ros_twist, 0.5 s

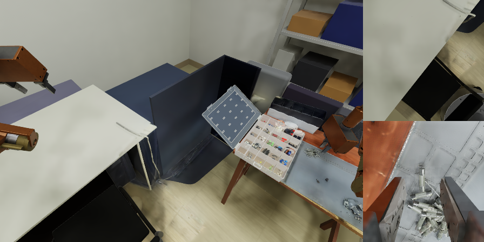R 664 -689 33, 0 1 -100, -98 20 0, 21. L 606 457 408, 34 -2 -94, -1 -100 2, 84. Base. Camera 163 -3 728, 70 1 -72, 1 -100 0

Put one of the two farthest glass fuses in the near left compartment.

right_twist: {linear: {x: 0.002, y: -0.007, z: -0.018}, angular: {x: -0.01, y: -0.02, z: -0.04}}
right_gripper: {position: 0.022}
left_twist: {linear: {x: 0.000, y: 0.000, z: 0.000}, angular: {x: 0.00, y: 0.00, z: 0.00}}
left_gripper: {position: 0.084}
cmd_vel: {linear: {x: 0.000, y: 0.000}, angular: {z: 0.000}}
